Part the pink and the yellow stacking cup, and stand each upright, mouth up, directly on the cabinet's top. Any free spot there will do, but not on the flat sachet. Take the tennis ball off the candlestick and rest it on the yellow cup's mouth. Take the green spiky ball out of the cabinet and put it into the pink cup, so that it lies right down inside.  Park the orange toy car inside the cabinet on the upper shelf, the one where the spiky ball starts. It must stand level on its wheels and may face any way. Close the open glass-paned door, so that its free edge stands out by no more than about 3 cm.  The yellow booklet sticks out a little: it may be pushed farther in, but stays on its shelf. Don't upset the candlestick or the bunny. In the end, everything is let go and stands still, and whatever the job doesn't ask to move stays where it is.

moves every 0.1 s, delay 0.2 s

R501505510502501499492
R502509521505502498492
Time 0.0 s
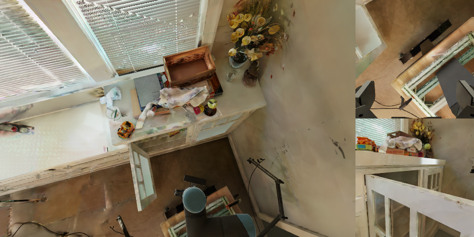C573 R512743231500600496598500478085

R503518540509503496492
R504524552512504495500
R506531564514505494500
R506533567515505494500
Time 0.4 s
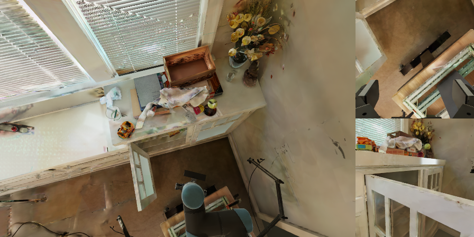C573 R513748244504600507597498475077

R506534568515505494500
R506533568515505494500
R506533568515505494500
R506534568515505493500
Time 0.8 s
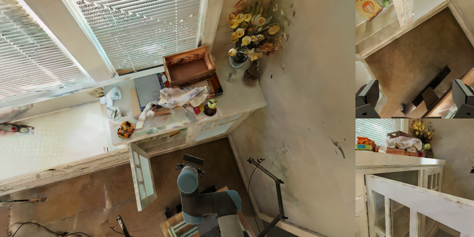C573 R516759270512596527595497468077

R506534567515505493500
R506534568515506493500
R506533568516506494500
R506533568516505494500
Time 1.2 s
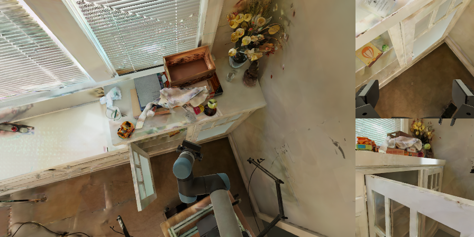C573 R518770296523587544592496461077

R506532568515505494500
R506533569515505493500
R505531565514505494500
R505529559514505494500
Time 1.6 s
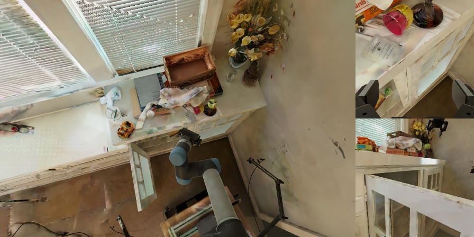C573 R520781322533574559589498454077

R503522544510503496500
R502517531507502497500
R501509514
R501505505
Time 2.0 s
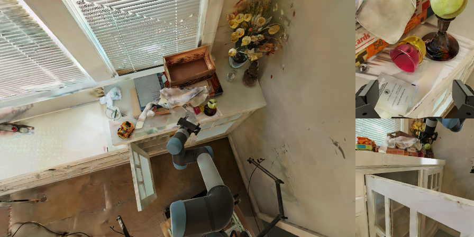C573 R522789340539562568586500450077

R501502499
R500502499
R500502499
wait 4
R501505502501505498460
R501509505502509497460
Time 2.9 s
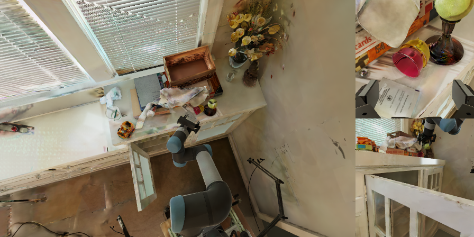C573 R522791341540562568586500449077

R501513508504513496460
R500513509504514496463
R500514510505515495478
R499514510505515495488
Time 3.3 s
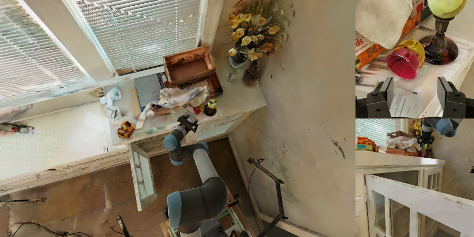C573 R523795344552557564578498438036

R499515510505515495500
R499515509504515496500
R500514509504515496500
R500514509505515496500
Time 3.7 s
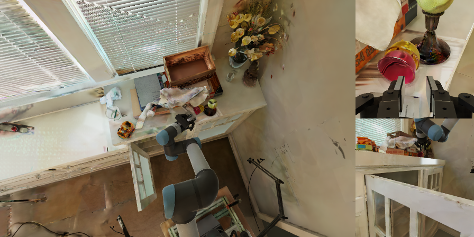C573 R523800347567550555564498423024

R503514511505514496500
R505514511504513496500
R509513511503509497500
R512511511502507498500
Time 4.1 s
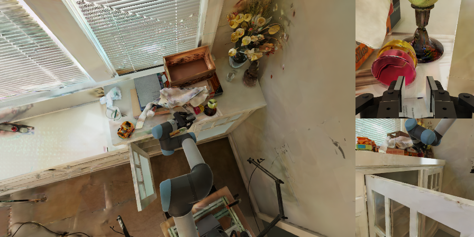C573 R524805350578544545551499414024

R514508510501503499500
R515506509
R515505508
R514504508
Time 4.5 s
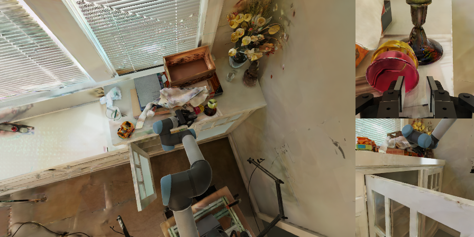C573 R529809354582541540544499410024

R509502505
R504501502
hold
hold
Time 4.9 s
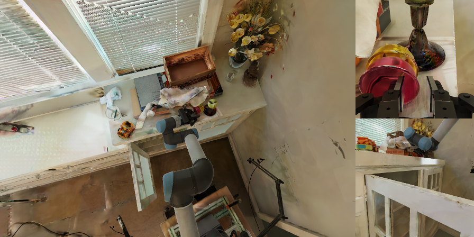C573 R532810356582541540544499410024

R501500501501500500476
R500500501501500500476
R500500501500500500477
R500499500500500500491
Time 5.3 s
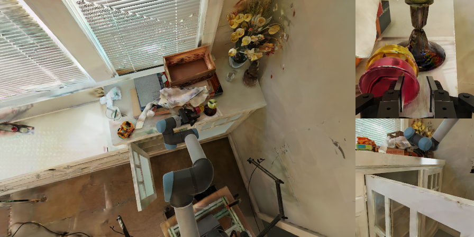C573 R533810356582541540544500410016

R500500500500500500494
R500500500500500500494
R500501500499500500494
hold
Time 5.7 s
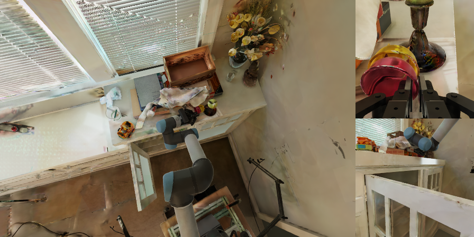C573 R533810356582540540544500410006

hold
hold
hold
R499497499498500506494
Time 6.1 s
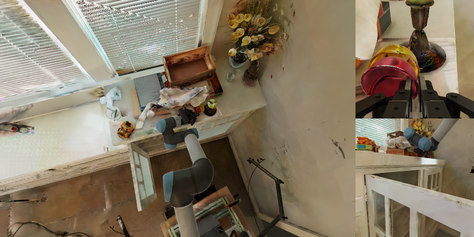C573 R533810356582541540544500410006

R498494499495500511494
R491492495496500510494
R484492492498500504494
R474491478500501505494
R469489467499502509495
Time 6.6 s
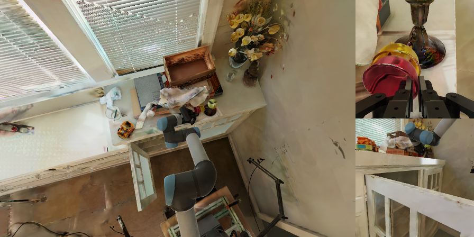C573 R530808354578550538544500410006

R458487461498504520495
R450487463497505528495
R445487472497506535495
R445488480496506537495
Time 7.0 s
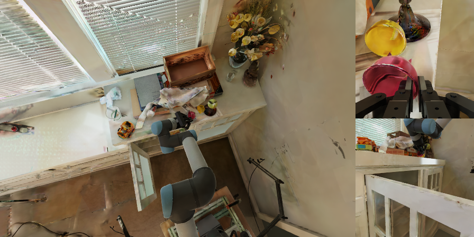C573 R516806342566567533539506408006

R446488487496506537495
R446488487496507538495
R447488488496507537495
R447488488495507538495
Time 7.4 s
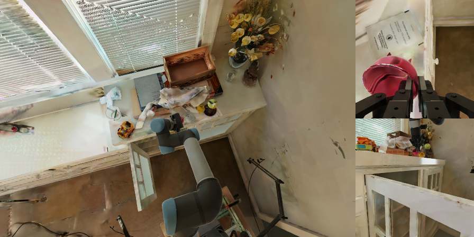C573 R496804335530592524526516405005

R449488488495506536495
R450487488496507535495
R458493490497505528495
R464499492498504523495
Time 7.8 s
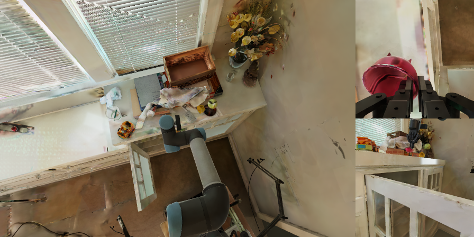C573 R476801330486598516509518402005

R477509495499502512495
R485515497500502505495
R494512499
R497505499
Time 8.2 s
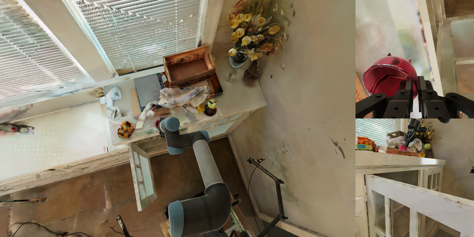C573 R466803328467593515502517401005

hold
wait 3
R500502500499499499495
R501505500497499499495
R501508500497500499495
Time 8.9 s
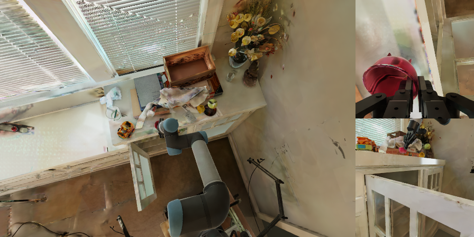C573 R466805328468593515502517401005

R501508501497500499495
R501505501
R500502501
hold
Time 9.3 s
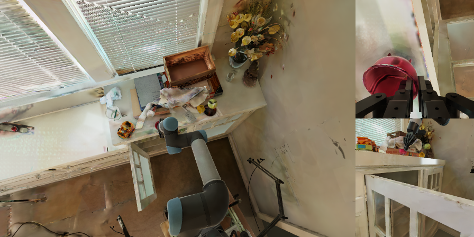C573 R466807328469594512502513401005

hold
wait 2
R500501500500500500519
R500501500500500500519
R500500500500500500519
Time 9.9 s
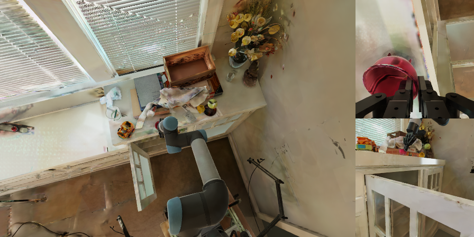C573 R466807328469594512502513401005

R500500500500500500509
hold
hold
hold
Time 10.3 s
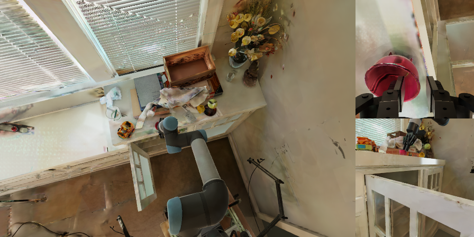C573 R466807328469594512502513401024

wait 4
R503492499
R506483498
R513477500501499496500
R518476503502498492500
R528481510504495484500
R535484515506493478500
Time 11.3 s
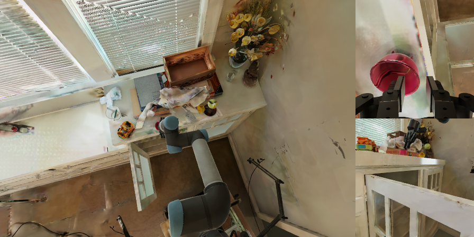C573 R470801328473596512504514401024

R543488519509490471500
R547490519509490468500
R549494519510489466500
R549497519509489466500
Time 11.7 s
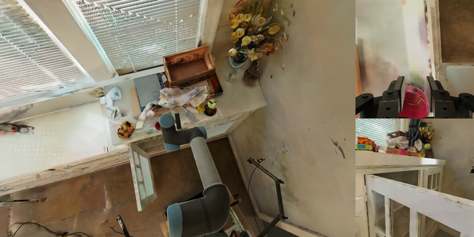C573 R485797334504598520520519404024

R549500518509489466500
R549502517509489466500
R549504516509489466500
R548504516509489465500
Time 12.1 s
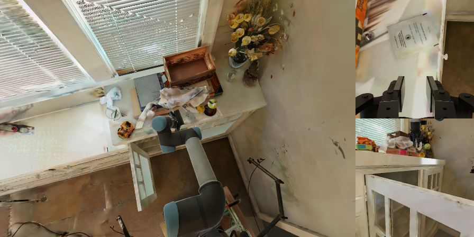C573 R503796341541584534541516410024

R544504514508490468500
R540504513507491471500
R530504509505493479500
R522504506503495485500
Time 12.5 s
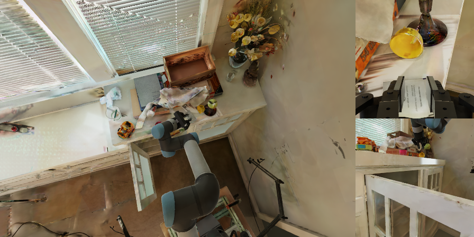C573 R518797346564560548556507417024

R511502503501498493500
R505502501
hold
hold
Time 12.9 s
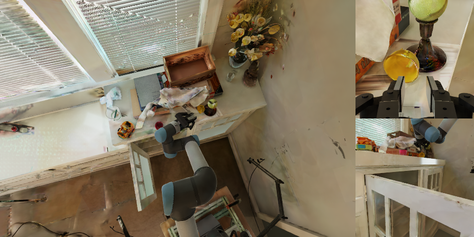C573 R525798348570546554561500421024

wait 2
R506507503
R510514506500499500500
R517522511501498499500
R520525514
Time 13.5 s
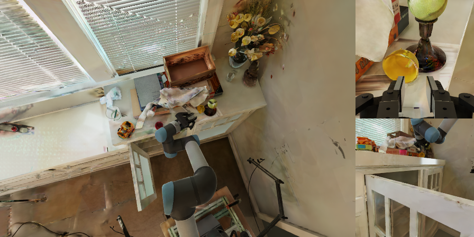C573 R527800349570547554561500421024

R521520515
R518514514
R515507512
R513506511
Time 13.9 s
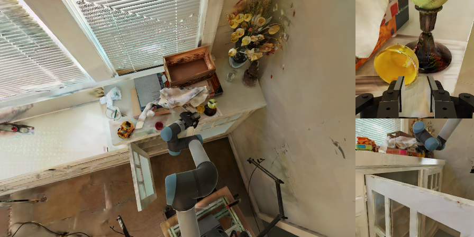C573 R533808354570545555562500422024

R512504510
R511505510
R507503506
R503501503
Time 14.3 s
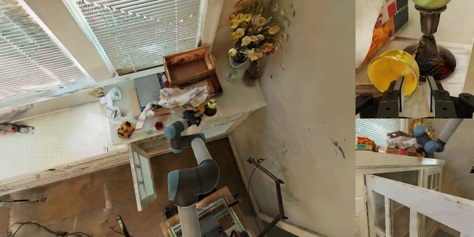C573 R538810358570545555562500422024

hold
hold
R501499501500499500476
R500499501500500500476
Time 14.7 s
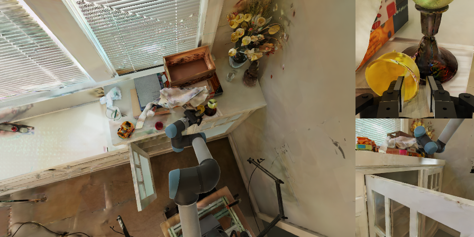C573 R539810358570545555562500422024

R500499500500500500476
R500499500500500500491
R500500500500499500494
R500500500500500500494
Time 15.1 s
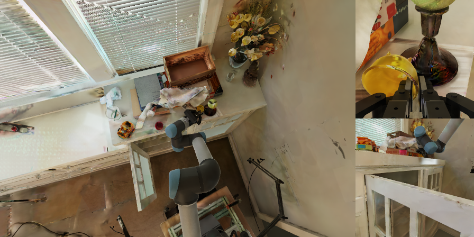C573 R539810358570545556562500422006

R500500499500500500494
hold
hold
hold
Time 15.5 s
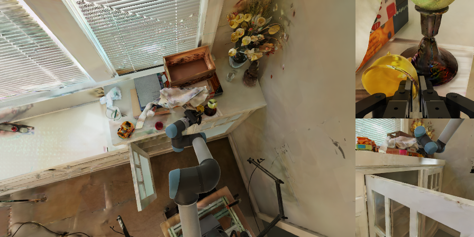C573 R539810358569545556563500422006

hold
R499496500
R498492499
R490491493500500501494
R483493487500501502494
R473492474499503508494
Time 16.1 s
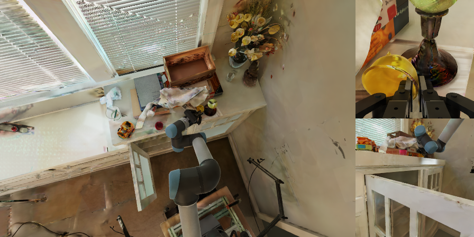C573 R538809358569546556563499422006

R469489464497504513494
R465487464495507522494
R464488472494508527494
R463489482492511533494
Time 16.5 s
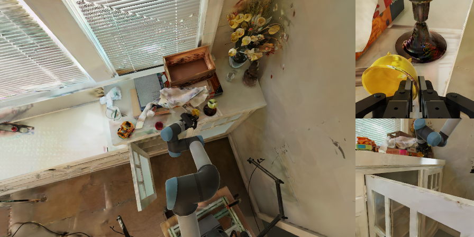C573 R527806346564558550559505419006

R463490486492511535494
R464490490491511536494
R465490492492511536494
R466490494491511536494
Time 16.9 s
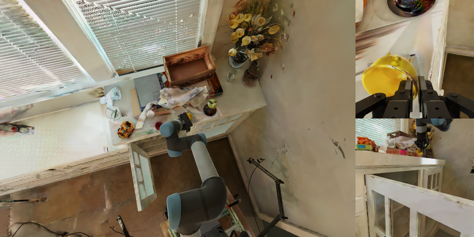C573 R515804340542583536544516412006

R466489494491512536494
R467489494492511535494
R468489494492511534494
R473495495494509528494
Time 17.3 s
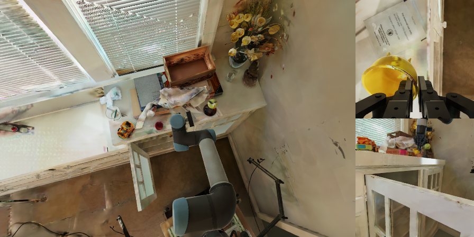C573 R500802337498598520519520404006

R476501495495507522494
R483510497498504511494
R487516498499502505494
R495513499
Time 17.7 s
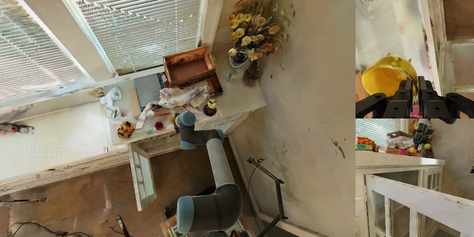C573 R492801335472595516505518402006

R498506499
hold
hold
hold
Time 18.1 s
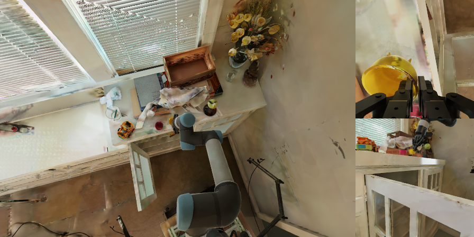C573 R490804334470594515503517402006

R500505501
R501509501499500501494
R501512501
R501511500
R501507501
R501503500
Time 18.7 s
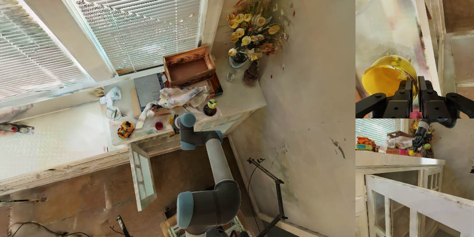C573 R490808334469594515503516401006

hold
hold
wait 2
R500500501500500500518
R500500501500500500518
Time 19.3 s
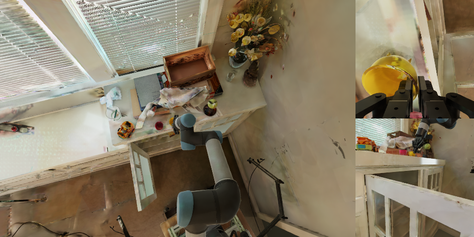C573 R490808334469594515503516401006

R500500501500500500518
R500501500500500500509
hold
hold
